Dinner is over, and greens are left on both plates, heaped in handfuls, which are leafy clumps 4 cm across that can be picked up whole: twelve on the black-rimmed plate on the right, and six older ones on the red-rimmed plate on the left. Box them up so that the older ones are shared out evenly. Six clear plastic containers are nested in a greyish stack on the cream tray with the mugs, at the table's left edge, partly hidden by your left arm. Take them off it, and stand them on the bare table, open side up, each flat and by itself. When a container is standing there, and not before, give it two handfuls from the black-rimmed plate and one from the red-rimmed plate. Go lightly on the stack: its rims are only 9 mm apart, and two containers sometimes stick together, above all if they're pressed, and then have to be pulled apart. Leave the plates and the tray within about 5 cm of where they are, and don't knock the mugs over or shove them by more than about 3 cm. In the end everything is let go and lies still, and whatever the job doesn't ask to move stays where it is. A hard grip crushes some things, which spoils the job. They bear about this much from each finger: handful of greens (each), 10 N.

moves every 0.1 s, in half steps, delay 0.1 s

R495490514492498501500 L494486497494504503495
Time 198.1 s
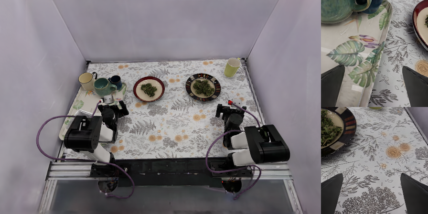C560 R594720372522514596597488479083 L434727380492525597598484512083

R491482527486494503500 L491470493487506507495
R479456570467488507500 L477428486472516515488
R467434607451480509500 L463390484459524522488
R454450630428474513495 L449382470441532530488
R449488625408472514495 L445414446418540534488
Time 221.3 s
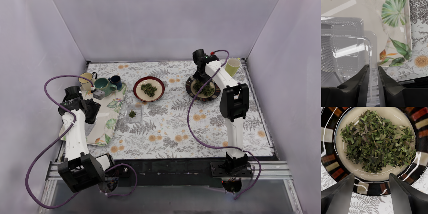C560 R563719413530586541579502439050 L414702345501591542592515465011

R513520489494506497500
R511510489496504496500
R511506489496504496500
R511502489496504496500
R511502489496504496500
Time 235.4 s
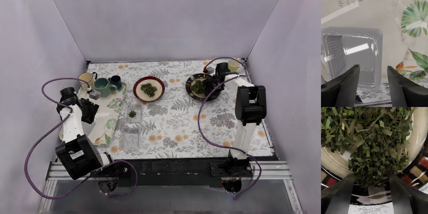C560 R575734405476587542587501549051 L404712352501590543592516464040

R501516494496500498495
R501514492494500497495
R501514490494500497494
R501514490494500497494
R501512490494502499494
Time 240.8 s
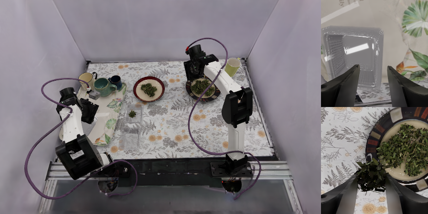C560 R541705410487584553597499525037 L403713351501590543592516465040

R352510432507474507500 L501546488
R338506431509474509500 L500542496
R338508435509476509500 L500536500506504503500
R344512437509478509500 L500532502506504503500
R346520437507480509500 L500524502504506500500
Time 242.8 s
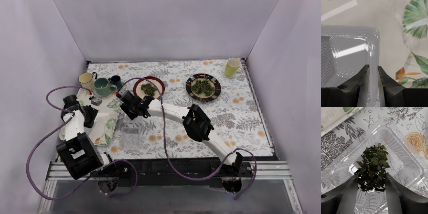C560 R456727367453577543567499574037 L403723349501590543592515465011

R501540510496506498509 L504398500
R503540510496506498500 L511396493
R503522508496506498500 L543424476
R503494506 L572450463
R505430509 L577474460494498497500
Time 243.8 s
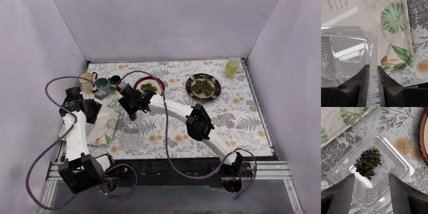C560 R457717370453575546569500572049 L414703347503588547591517461011

R683460554495530491500 L496506485492490501500
R665450552500528498500 L495506487492490501500
R656452551502524500500 L497506490492494501500
R652456550502524500500 L497504492494496501500
R653460554502522500500 L498502496
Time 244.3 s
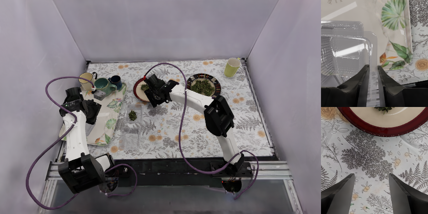C560 R493718380472584547583497556049 L414704346501590544592516465011

R655464553502522498500
R656466549502518498500
R652468544500518498500 L500498504
R652470544500516498500 L500498504
R650470544500516498500 L500496504
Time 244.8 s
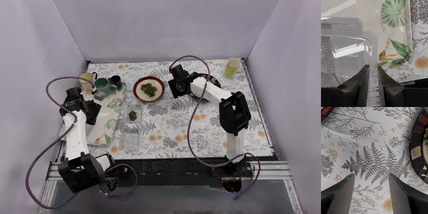C560 R528717393487585550593493536049 L414704345501591542593515466011

R651474538498514496500 L500496504
R651476536496514496500 L500496504
R642480531496514496500 L500496504
R634486528494514495500 L500496504
R598504524496506498500 L500496504
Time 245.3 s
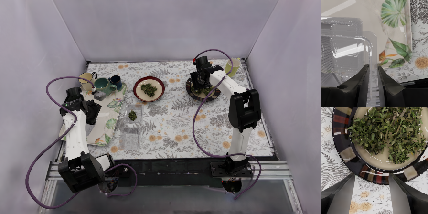C560 R557717403498586551598490520049 L414704345501591542593515465011

R568524523496500500500 L500496504
R529536515496494502500 L500496504
R505540513498492502500 L500496504
R495526506498492502500 L500496502
R494512501498492504500 L500496504
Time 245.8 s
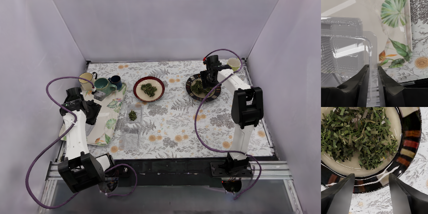C560 R572721407504587550598488513049 L414704345501591542593515465011

R494504499498492504500 L500496502
R494502497498492504500 L500496502
R494502497500492504500
R494502497500494504500
R496502498
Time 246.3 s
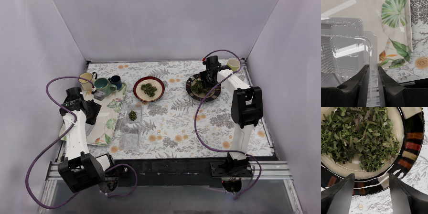C560 R571722408503587550598488515049 L414704345501591542593516466011

R498500496
hold
R502500496
R502498498
R502496498
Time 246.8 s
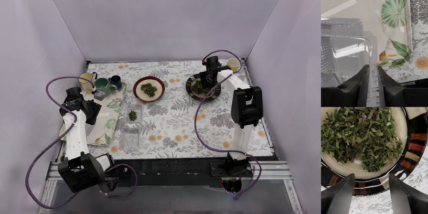C560 R571723407501587549598490516049 L414704345501591542592516465011

R502494500
R502494500
R504508500500500504500 L515498506502498500500
R506522503499500508500 L531498511
R510542503499500514500 L572498524502492500500
R509558507498500518500 L601498531500484502500
R505560509498500516500 L625498539500474502500
R497560510499498512500 L630498546500466502500
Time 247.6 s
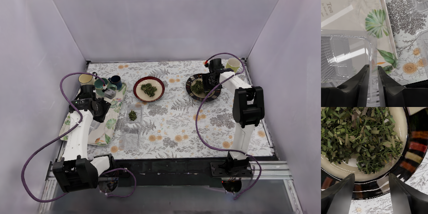C560 R573728407497588548599495515049 L428703348505590542589515457011

R491556509499498508500 L627504552502456502500
R489552507 L627510556502452504500
R491544507 L627516556506448505500
R493542505 L626518560508446505500
R496534504 L626522560510446505500
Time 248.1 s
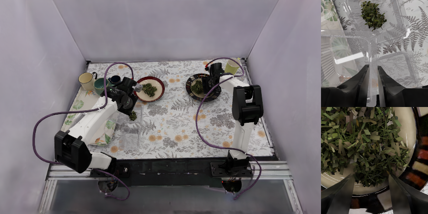C560 R573736408493587549599499516049 L459705357501592539592514463011

R496530498 L628524560510448505500
R497528494494500499495 L627528558510450505500
R497528492494500499495 L625530553507452507500
R497528490494500499494 L618534549505452509500
R497526492494500499494 L612538544503454510500
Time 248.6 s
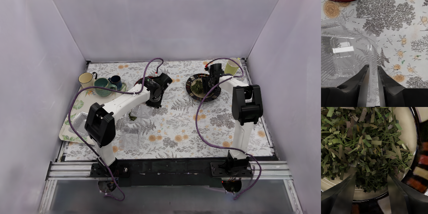C560 R573736409493586551599499516044 L492709368496591541597513481011

R497526490492500499494 L569564529503462512500
R499522488492500499494 L529588513503470514500
R499520486490500499494 L486592501500476516500
R498520484490500499494 L475584505505482513500
R497518486490500499495 L475572509507484513500
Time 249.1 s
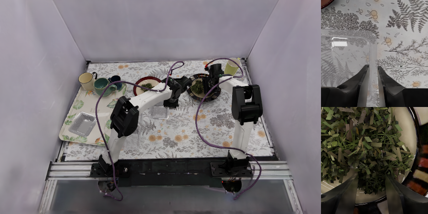C560 R573737410493585551599499516038 L509719372491592539599513492011

R497518486492500499507 L475564509507488511500
R499516486492500499500 L477544510507488511500
R499514486492500499500 L475532507507490511500
R499512486490500499500 L473524507505490513522
R499510486492500499500 L471524505504490515522
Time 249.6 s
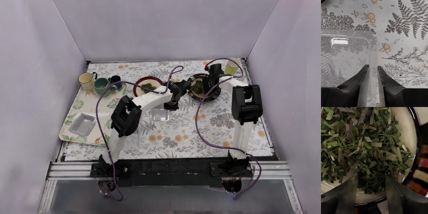C560 R573737410493585551599499516038 L509726373491591539599512495012

R499508486492500499500 L468524503503490514518
R497506486492500499500 L468524503503490514500
R497492488494500499500 L472504501503492514500
R497478492498500500500 L478480502501494510500
R499448494506500501500 L478434500501496506500
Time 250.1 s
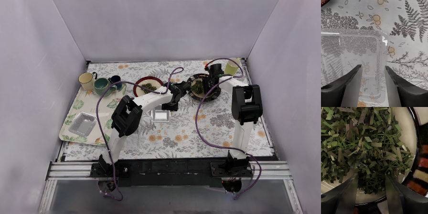C560 R573737410493585551599499516038 L507728373486590540599516498032

R498416498514500501500 L476394497
R494376501524500503500 L431394491502504502500
R489338507534500504500 L380406477502508502500
R457316522534500504500 L329428464502514502500
R429318529528500505500 L317438465502520498500
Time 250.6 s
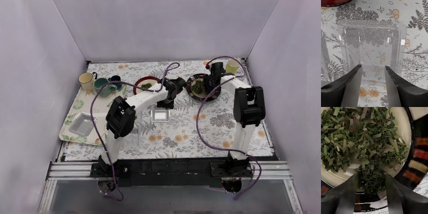C560 R573729408492584554599499516038 L496718370482590539598520498032

R388342528514500503500 L330450472505526494505
R367364522502502502500 L344464475505532492505
R382400512494506499500 L348474474503536492505
R406436498486510497500 L348478472503538494500
R449460487484512496500 L348476472505540494500
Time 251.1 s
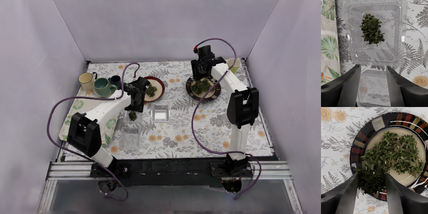C560 R550705415487579559598501521038 L458712362484591539598520493037

R471460487490512495500 L350476472505542494500
R493456489498512498500 L350480472503544494500
R501454494504510498500 L352482472502546496500
R504454498508508499500 L362488473502548496505
R502452504510506501500 L372490474502550496505
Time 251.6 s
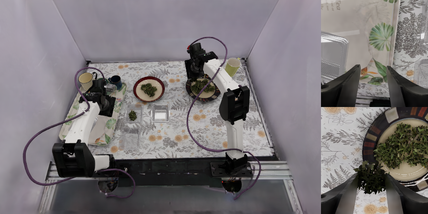C560 R544706413491586551598500518038 L422708356488591540597518487038

R499450510512506501500 L404508480505550494500
R497450512514504501500 L433524487505548494500
R497456512514504501500 L476534501505542494500
R498472504508502501500 L501540510507534495500
R496476502506500501500 L512522517509526495500
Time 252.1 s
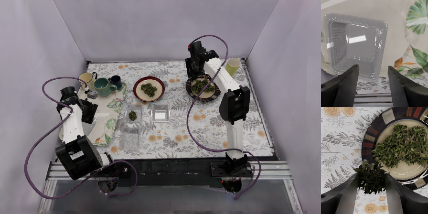C560 R545703414492585553599499516038 L402712349495592539595517473042

R498476502506500503500 L512506521511518495500
R500480502 L510494521513514495500
R500486498 L510494519511512495500
R500488498 L510494515511512495500
R500488498 L511496513509510493500
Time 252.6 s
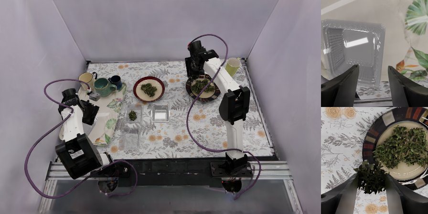C560 R544702414492584554599499515038 L403715350497592540593517468042

R500492498 L509496511509508495500
L507496507506506497500
R500506500 L506498505
R500508500
R500508500
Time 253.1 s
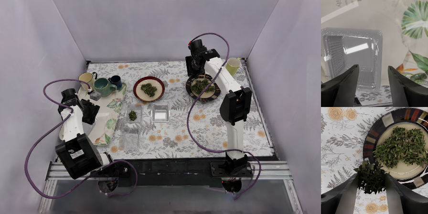C560 R544699414492583556599500515038 L404715352501590543592516465042

R500508500
R500508500
R500508500
R500508500
R500508500
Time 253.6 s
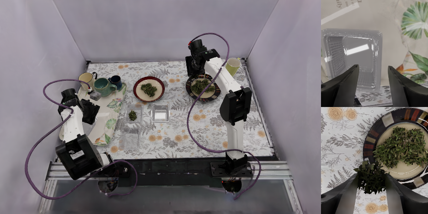C560 R544699414492583555599500515038 L404714352501590544592516465042

R500508500
R485510488498496500500 L497512492
R470512475498492500500 L496524485
R433514445498482500500 L494534483
R398506417502474500500 L491534489
R370492398506468503500 L492530499
R358486393508466503500 L493528505
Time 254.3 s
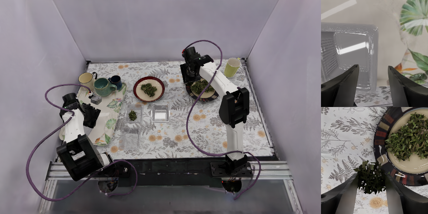C560 R536706404489586549597498525038 L404720348501591542593515465042

R362490397508466505500 L495524508
R370502400506468503500 L495524508
R374512398504470500500 L495516508
R372512396504472500500 L495508508
R372510396504472500500 L497504508500500498494
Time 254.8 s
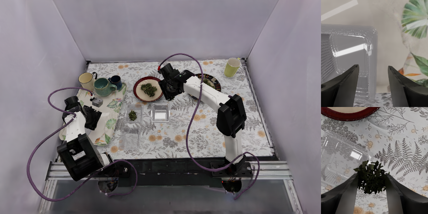C560 R507708380475586544587500549038 L403724348500590543592516465042

R372512396504472500500 L497504506500500498494
R374520398502472498500 L500504504498500498488
R372526400500472496500 L500504504498500498488
R365532403500472496500 L500504502498500498488
R368534400499472494500 L498500504500500498488
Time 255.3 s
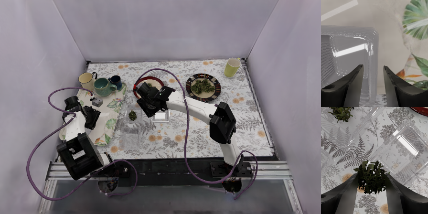C560 R481710357464585537573501568038 L403725349501590543592516465026

R376536396499472492500 L498496504502500500488
R382536397499472492500 L498494504502500500489
R412558416499478490500 L498494504502500500491
R440580437499484488500 L500496502502502500493
R479604470499492488500 L500480502500502500494
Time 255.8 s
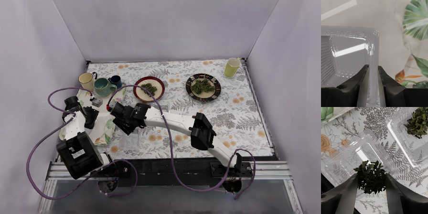C560 R456714337456585529558502582038 L403725349501590543593515465011

R493610493501498492500 L500464502500502500495
R497596510 L500438502500500500495
R493574511 L500424498500500500504
R484540514 L509416489
R487528513 L518414482
